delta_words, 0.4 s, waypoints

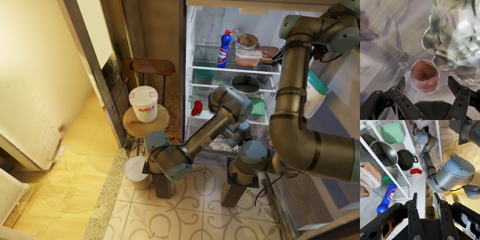R 420 525 786, -44 86 27, -42 7 -91, 36. L 526 1312 876, 35 92 19, -72 13 68, 87. Camera 1384, 0 77 64, 100 0 0

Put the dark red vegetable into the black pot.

R right 0 L right 11 down 28 away 6 tipaway 0 close 40
